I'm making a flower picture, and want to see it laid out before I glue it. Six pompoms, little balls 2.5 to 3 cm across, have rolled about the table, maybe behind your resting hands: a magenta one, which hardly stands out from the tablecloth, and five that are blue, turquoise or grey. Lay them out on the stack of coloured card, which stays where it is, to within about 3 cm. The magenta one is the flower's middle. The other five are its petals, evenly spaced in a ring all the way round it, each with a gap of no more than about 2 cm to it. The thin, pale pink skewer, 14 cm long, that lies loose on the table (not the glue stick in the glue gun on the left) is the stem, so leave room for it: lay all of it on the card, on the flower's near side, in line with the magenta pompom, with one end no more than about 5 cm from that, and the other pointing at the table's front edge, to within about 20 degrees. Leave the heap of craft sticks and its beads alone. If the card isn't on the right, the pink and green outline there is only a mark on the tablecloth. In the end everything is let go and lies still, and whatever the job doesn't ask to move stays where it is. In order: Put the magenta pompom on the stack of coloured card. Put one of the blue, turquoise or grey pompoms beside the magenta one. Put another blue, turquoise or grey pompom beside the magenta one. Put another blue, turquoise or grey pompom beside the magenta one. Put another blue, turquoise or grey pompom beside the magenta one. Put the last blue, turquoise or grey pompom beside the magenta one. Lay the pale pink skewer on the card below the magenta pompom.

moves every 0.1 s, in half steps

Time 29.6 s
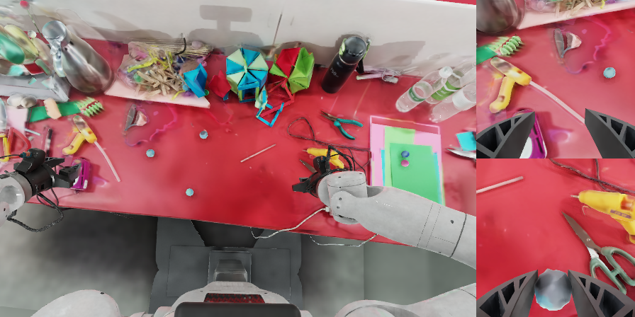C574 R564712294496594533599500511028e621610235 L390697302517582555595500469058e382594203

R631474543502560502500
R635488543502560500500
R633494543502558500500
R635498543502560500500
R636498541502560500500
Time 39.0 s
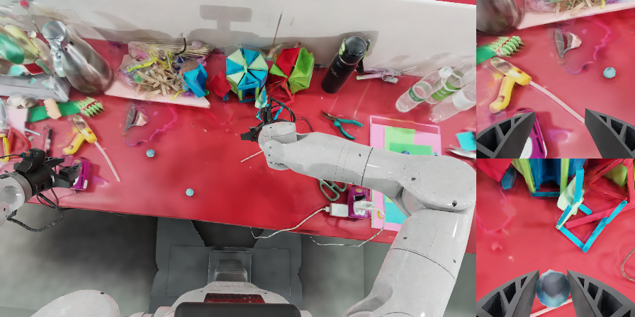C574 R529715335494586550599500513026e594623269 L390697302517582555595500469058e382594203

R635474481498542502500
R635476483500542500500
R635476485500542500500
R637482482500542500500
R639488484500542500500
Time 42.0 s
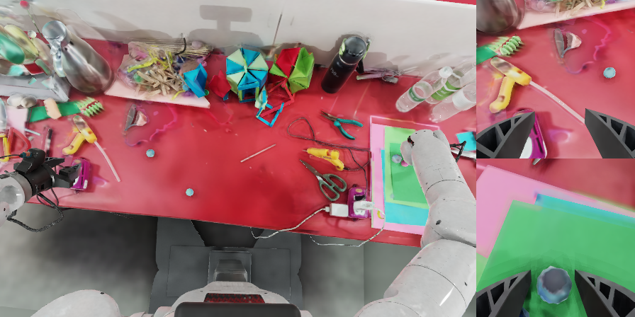C574 R665739316549586511521500402040e608636252 L390697302517582555595500469058e382594203

hold
hold
hold
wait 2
R500482500
R500462500
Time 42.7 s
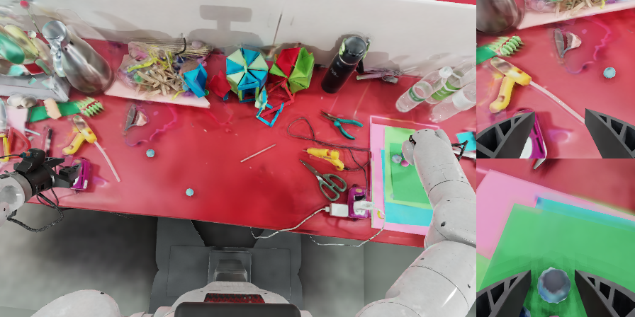C574 R666737316549586511521500402040e610633250 L390697302517582555595500469058e382594203

R484432497500494502500
R464412494500488502500
R421422488500472502500
R387442482500460502500
R367454477498454502500
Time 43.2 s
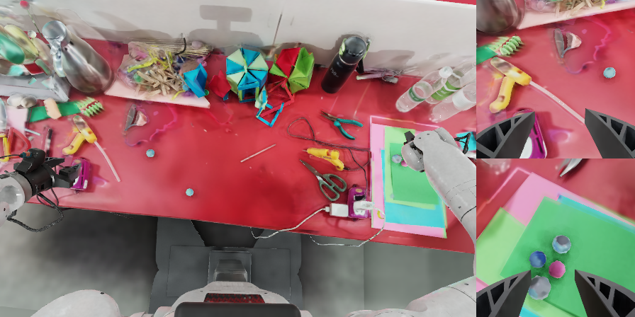C574 R648718314546586521542500409040e621620235 L390697302517582555595500469058e382594203

R367456477500454502500
R365462477500454502500
R366468475498454502500
R362476476498454502500
R362484476500452500500
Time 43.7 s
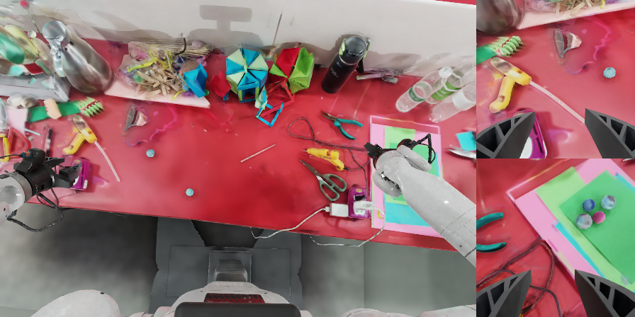C574 R614709309533586539576500435040e624616223 L390697302517582555595500469058e382594203

R360494474500450500500
R360502472498452502500
R360506472496452502505
R356504474498450500505
R356506474498450500500
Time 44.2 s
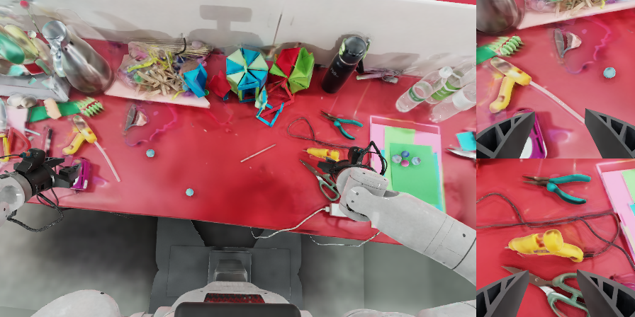C574 R579708304514586549596500473044e623618227 L390697302517582555595500469058e382594203

R358510472498450502500
R360514472498452502500
R358520470498452500500
R358526472498450500500
R360530470498450500500
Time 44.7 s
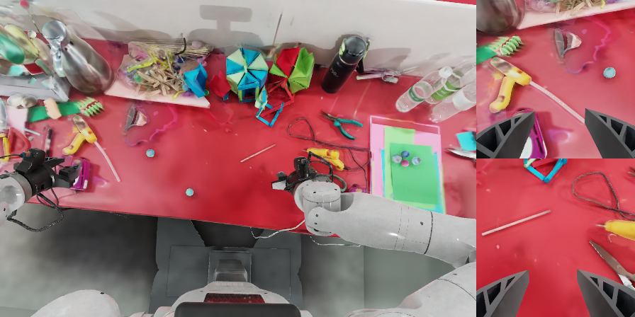C574 R543712298491586550599500517044e616623244 L390697302517582555595500469058e382594203

R364532471498452500500
R362532472498452500500
R364532473498452498505
R364532473498450498505
R364532473500450500500
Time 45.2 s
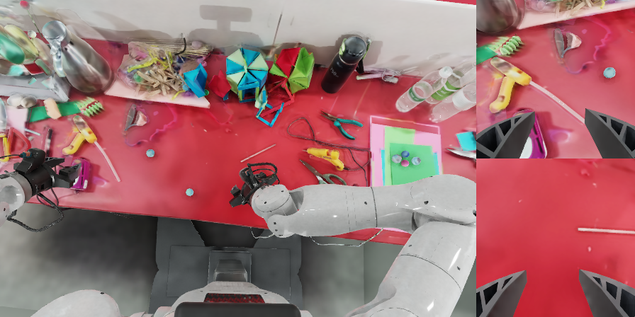C574 R508720292471586541582500557048e598630264 L390697302517582555595500469058e382594203

R364532473500452500500
R372530473500456500500
R381526477500458500500
R405522481500466498500
R423518486500474498500
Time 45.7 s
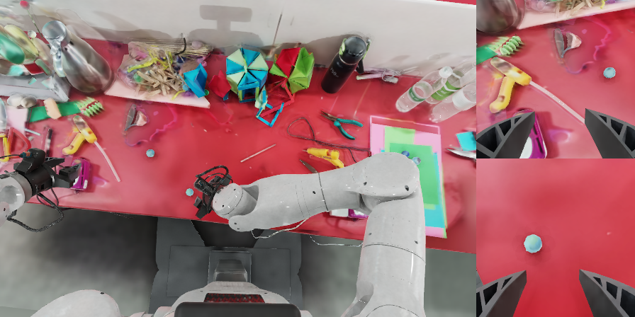C574 R479726287458586528556500583048e577635275 L390697302517582555595500469058e382594203

R445514489500482500500
R464510492500488500500
R484508495500494498500
R494504496
R500504496
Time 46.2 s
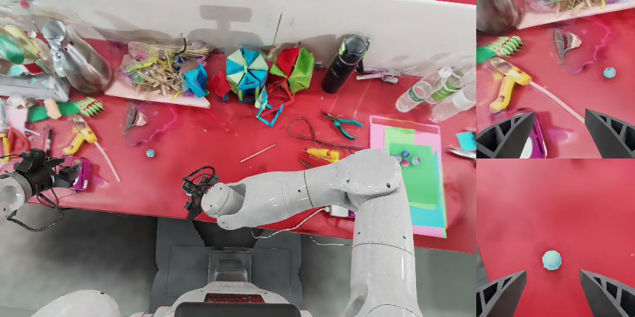C574 R472727286456586525550500586048e570636277 L390697302517582555595500469058e382594203

R500504496
R500504496
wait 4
R492518506
R483536511
R475550515
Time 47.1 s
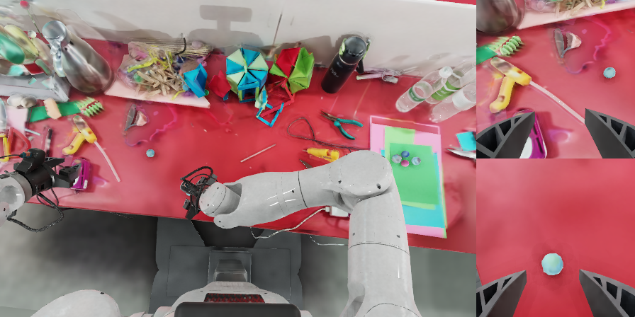C574 R470733287457587525550500587048e567638277 L390697302517582555595500469058e382594203

R471556516
R479542513
R486528509
R492512506500500502494
R496504502500500502494
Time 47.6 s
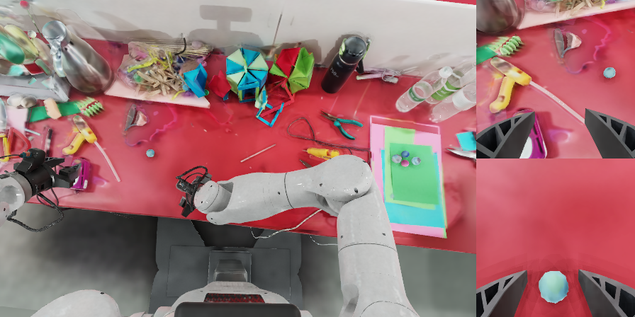C574 R466740289456586525550500587045e561642276 L390697302517582555595500469058e382594203

R498500502500500500488
R500500500500500500488
R500500500500500500488
R500500500500500500488
R500500500500500500488
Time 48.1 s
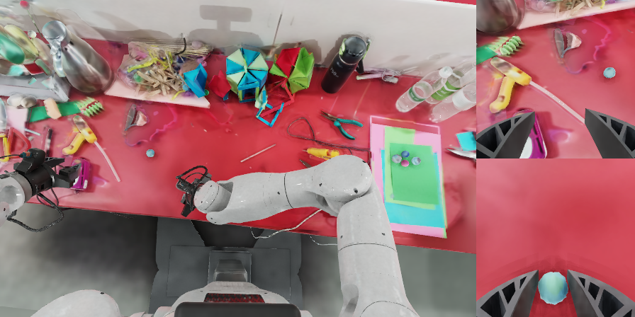C574 R466740289457587525550500587025e561642276 L390697302517582555595500469058e382594203

R500500500500500500488
R500500500500500500488
R500500500500500500489
R500500500500500500494
R500480500500500500494
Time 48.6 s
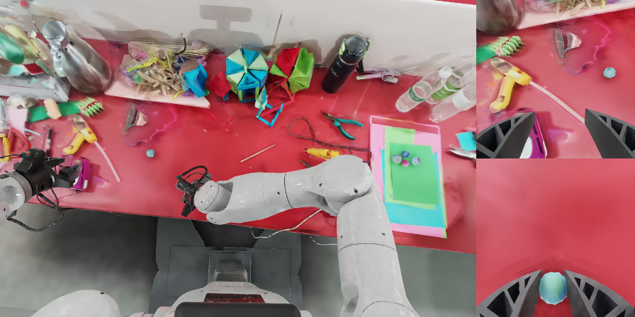C574 R466740289457587525550500587021e562642276 L390697302517582555595500469058e382594203

R500460500500500500494
R516428505500502500504
R536408506500506500500
R581426514502514502500
R617454514500520502500
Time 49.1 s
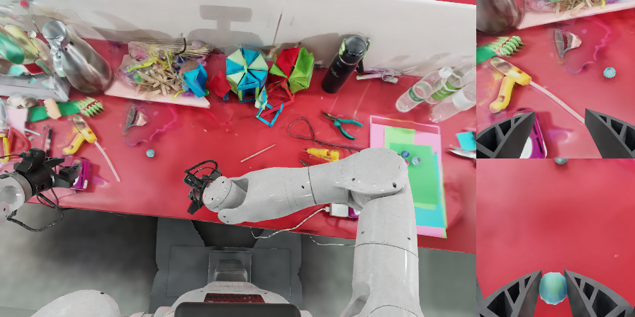C574 R478724290458586528556500583021e575633276 L390697302517582555595500469058e382594203

R641472514498524500500
R641474514500524500500
R643476516502524498500
R641476514500524500500
R641474514500524500500e605468404
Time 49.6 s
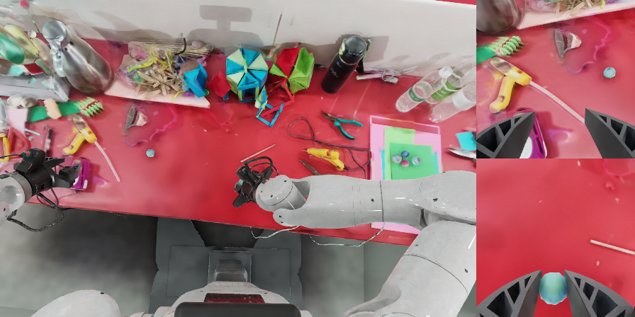C574 R513717294465586536571500570021e603623260 L390697302517582555595500469058e382594203

R643476516500526500500
R641476514500526500500
R643476514500526498500
R641476514500526500500
R643478516502526500500
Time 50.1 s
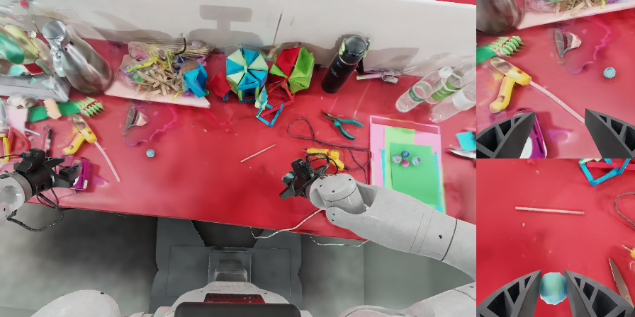C574 R549711297473587542585501553021e622616232 L390697302517582555595500469058e382594203

R645482516502526500500
R647486516500526500500
R649492516500528498500
R647494518502528498500
R647496516502526498500
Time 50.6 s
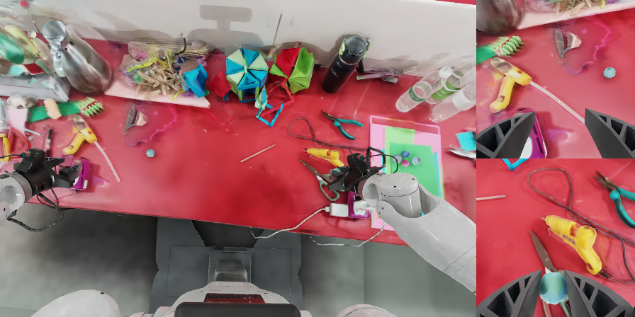C574 R585709300483587547594501534021e625615209 L390697302517582555595500469058e382594203

R647498516502526498500
R647498516500526498500
R647498516500526500500
R649500516502526498500
R649506514502526498500
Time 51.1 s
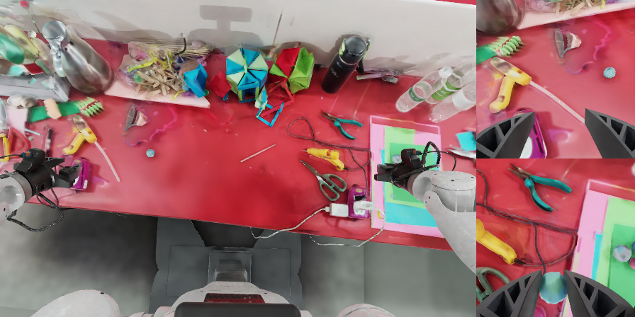C574 R621710304493586550599501512021e625615204 L390697302517582555595500469058e382594203

R643522514500524498500
R639536514500522498500
R629556509498522498500
R625570507498522498500
R592584503498514498500
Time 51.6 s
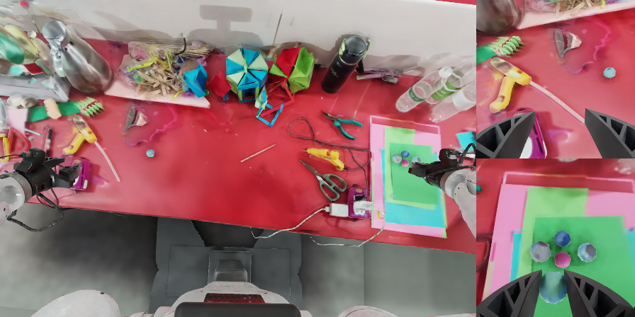C574 R653722308503586552600501492021e624617219 L390697302517582555595500469058e382594203

R568590500496510496500
R534582496496504498500
R514566499
R504546496
R500530498
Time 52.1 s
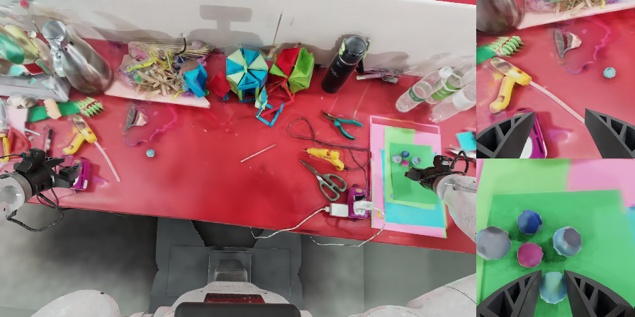C574 R660738308505586550599501489021e620625234 L390697302517582555595500469058e382594203

R500514500498500500517
R500506502498500500517
R500502502500500500511
hold
hold
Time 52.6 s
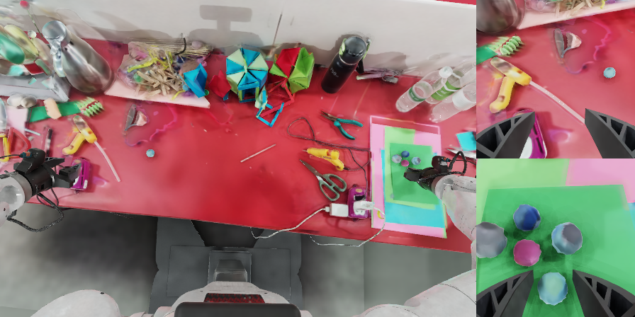C574 R660740307505587550599500489036e620625235 L390697302517582555595500469058e382594203

hold
R498480500
R498462500
R488430501502498500500
R470410500
R428414506506492502500
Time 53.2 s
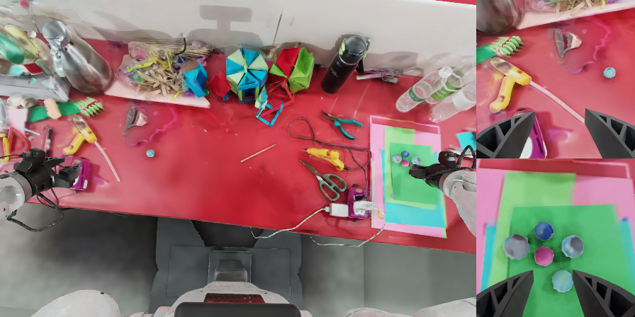C574 R655726307505587549600499492036e624617224 L390697302517582555595500469058e382594203

R392428510508486502500
R370440507506484502500
R368444509506484502500
R366452507508484504500
R366460507508484502500
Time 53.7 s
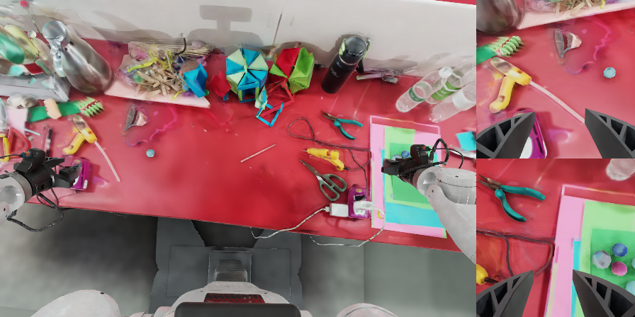C574 R623712309498584554600500505036e625615209 L390697302517582555595500469058e382594203

R364474503504482502505
R360482506504480502505
R362492506504482502505
R356498504504480502500
R358502500504480502500
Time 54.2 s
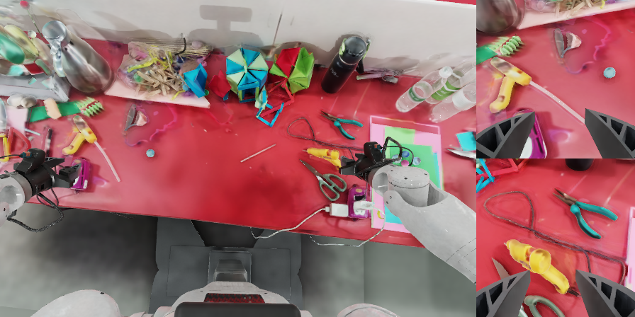C574 R589708311489582557598500520042e625615214 L390697302517582555595500469058e382594203

R356502500504480502500
R358506500502480502500
R358506500502480502500
R360512500504480502500
R358516500504480502500
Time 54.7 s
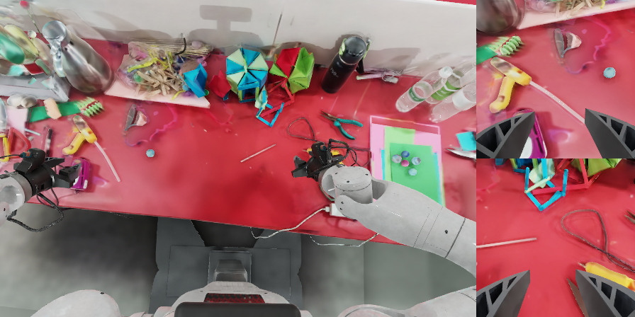C574 R554710312479579557594500535042e620616235 L390697302517582555595500469058e382594203

R358518500502480502505
R358518502504480502505
R360522504504482502500
R360522502502480504500
R360520502504480504500
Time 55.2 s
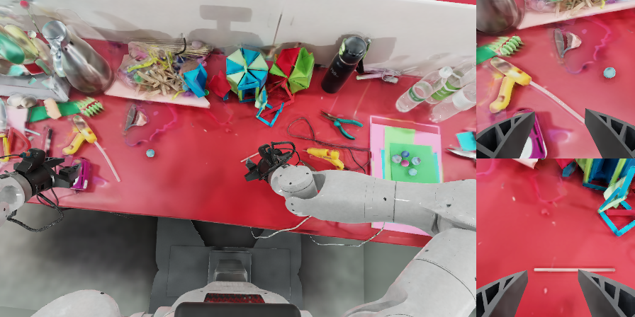C574 R518715313468577555586500550046e604623260 L390697302517582555595500469058e382594203

R364520503504482502500
R360522502504482502500
R362520506504482504500
R362520504504482504505
R364520503504484502505
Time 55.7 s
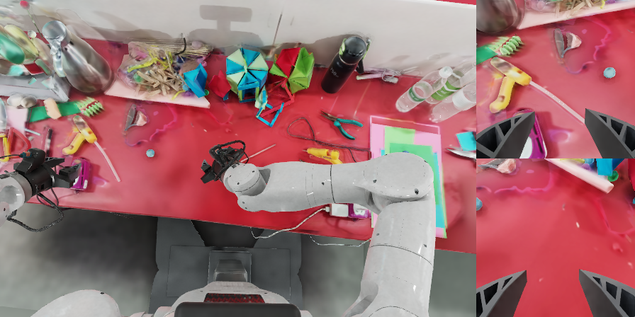C574 R483721314458574552578500563049e579633274 L390697302517582555595500469058e382594203

R362520502502482504500
R362520504502482504500
R374518507504484502500
R378516505504486504500
R406514505504488502500
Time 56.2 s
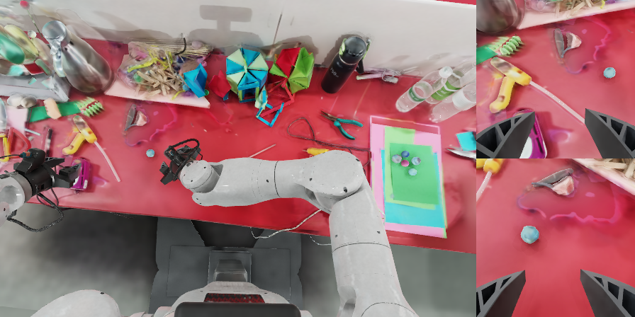C574 R451725315448572547567501574050e554640277 L390697302517582555595500469058e382594203

R428510504504492502500
R450508505502494502500
R460508500
R480504503
R492500498
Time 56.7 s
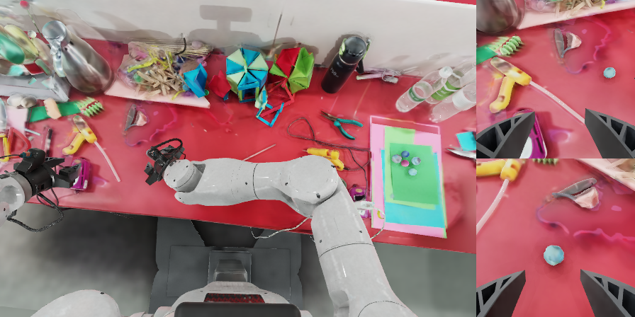C574 R440727315446571545565501576050e543642275 L390697302517582555595500469058e382594203

hold
hold
R492512508
R485522517
R473538526
R464550534
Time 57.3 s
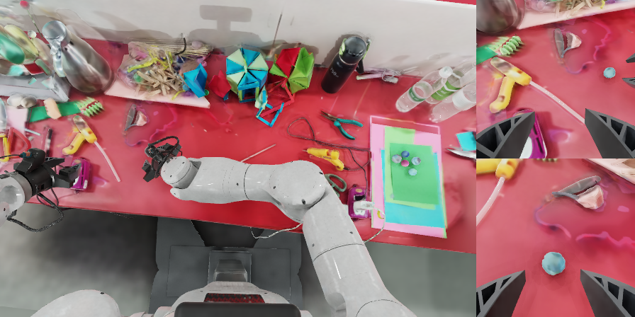C574 R436733319445571545564501577050e537645273 L390697302517582555595500469058e382594203

R468546530
R475534525
R483522519
R487516515
R494510508502498498494
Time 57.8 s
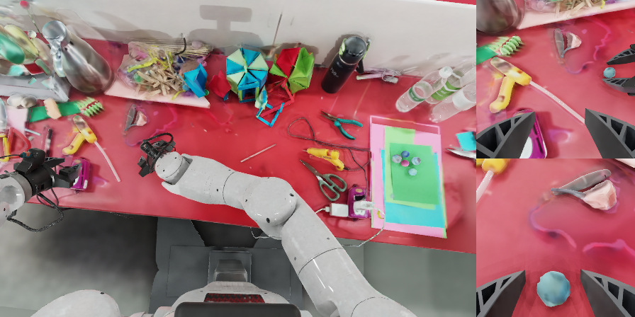C574 R431740324445571545564501577049e525649266 L390697302517582555595500469058e382594203

R498504502502498498494
R502502500500500500488
R500500500500500500488e506508496
R500500500500500500488
R502502500500502500488
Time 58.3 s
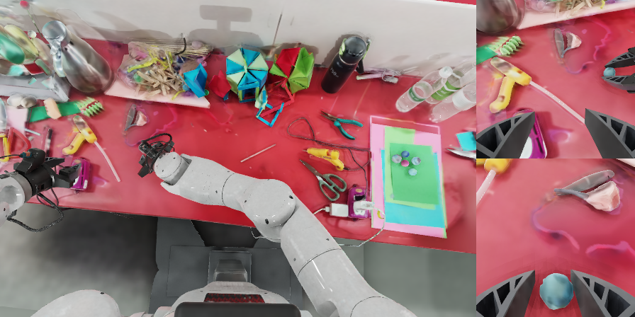C574 R430740323445571545564500577031e524650265 L390697302517582555595500469058e382594203

R504502502500500500488
R502500502500500500488
R502500502502500500488
R500500500500500500494
R500500498500500500494
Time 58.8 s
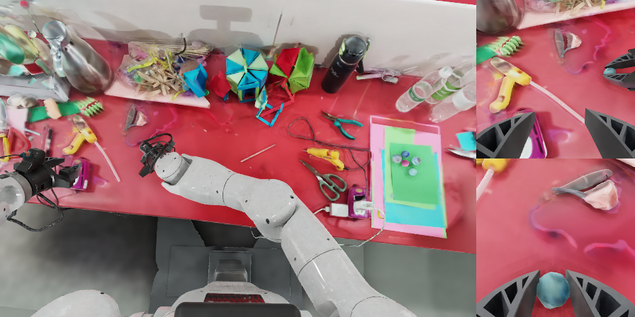C574 R431740324446571545564500577024e525650265 L390697302517582555595500469058e382594203

R500500500500500500494
R500500500500500500504
R500482500
R500462500
R516430501500502500500
R534410498500506500500
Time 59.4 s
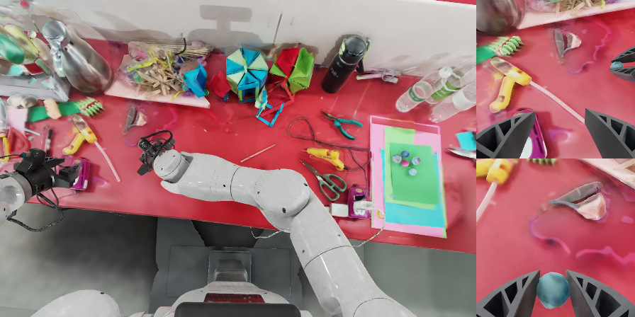C574 R433730324447571547566499575024e533647270 L390697302517582555595500469058e382594203

R578428496498514500500
R614458492496520498500
R636476491496524498500
R634476491496524498500e622502497
R633482487496524498500e615502486
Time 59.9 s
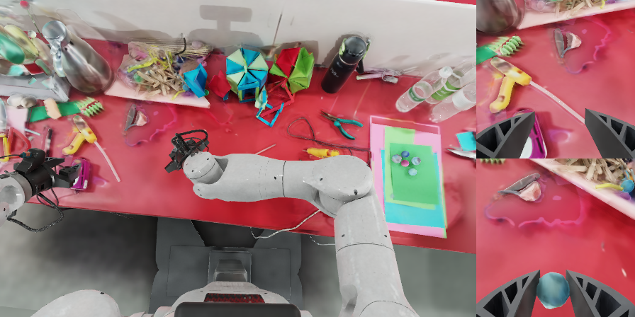C574 R464721322459573554579499561024e562643275 L390697302517582555595500469058e382594203

R634482489496526498500
R635482487494526498500
R636478491496524498500
R638480490496524498500
R638482490496526498500
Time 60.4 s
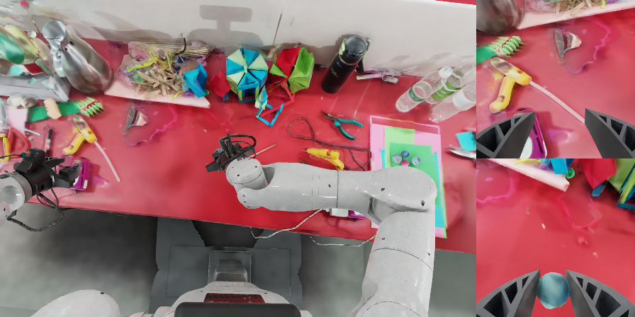C574 R499716319473576559591500541024e588639267 L390697302517582555595500469058e382594203

R638480492496526498500
R636480493496526500500
R638480492496526500500
R640480490496526498500
R638480492496528498500
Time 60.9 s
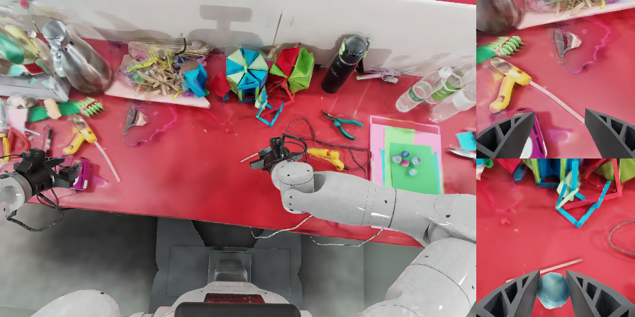C574 R534712317488579560598500519024e609630252 L390697302517582555595500469058e382594203

R638482492496528500500
R640484492496526500500
R642488490496526498500
R640492490496528498500
R640494490496528500500
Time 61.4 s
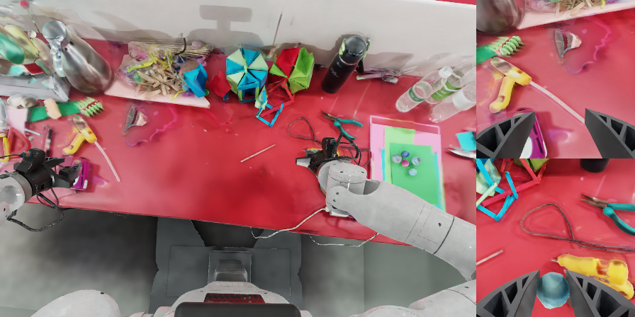C574 R569709314502581558600500496024e621622232 L390697302517582555595500469058e382594203

R642496492496526500500
R644498492496528500500
R644498492496528500500
R644498490496528500500
R644504490496528500500
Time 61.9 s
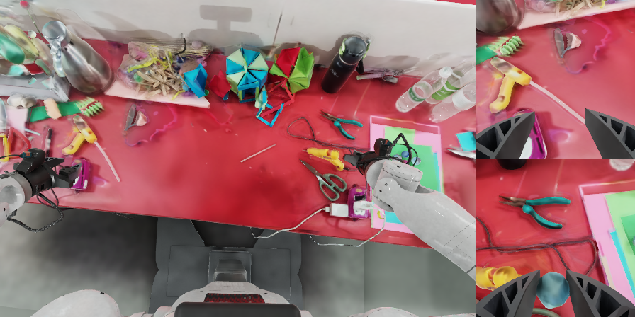C574 R605710312515584553596501472024e625616217 L390697302517582555595500469058e382594203

R642512490496528500500
R638528490496526500500
R634540491496526500500
R627558487494524500500
R620566491496522502500
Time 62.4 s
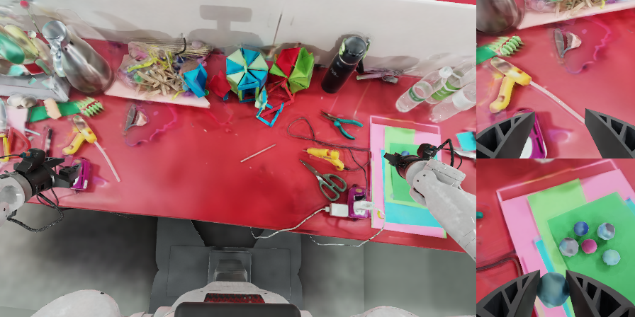C574 R639719310524586546588501452024e625617217 L390697302517582555595500469058e382594203

R590578491496518500500
R564584492496512498500
R526576497
R512562497
R498544500
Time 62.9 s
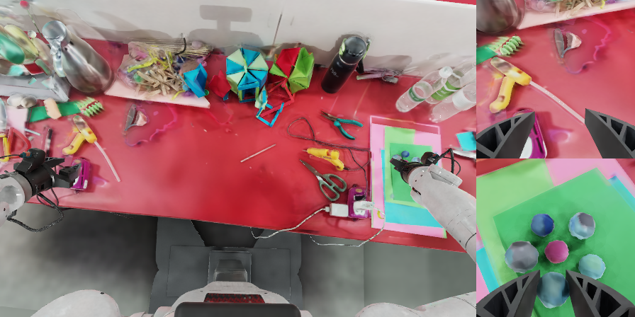C574 R650736309528586542584500445024e622623227 L390697302517582555595500469058e382594203

R498530498
R498516500500502502516
R498508500500502502516
R498502502500500500511
hold
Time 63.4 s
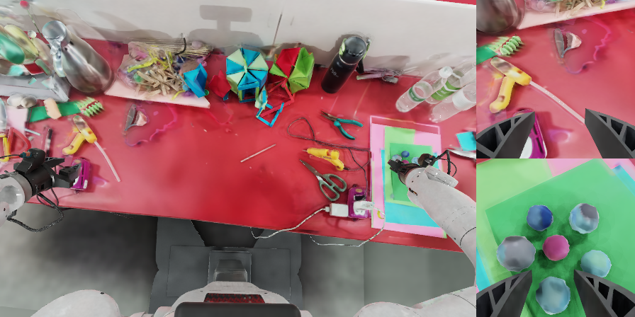C574 R651739309528587542583500445038e622625229 L390697302517582555595500469058e382594203

R496502500
R496502500
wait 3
R500482500
R500462500
R490428505
R474406505500504500500
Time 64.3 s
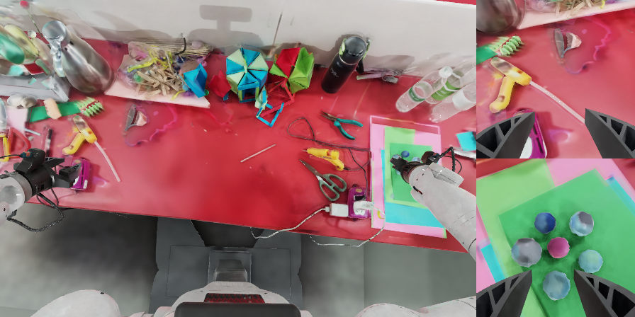C574 R648730308528587540583499445038e623621225 L390697302517582555595500469058e382594203

R435406512500508502500
R403416515500510504500
R379432517500510506500
R375440517500512504500
R367456517498510504500
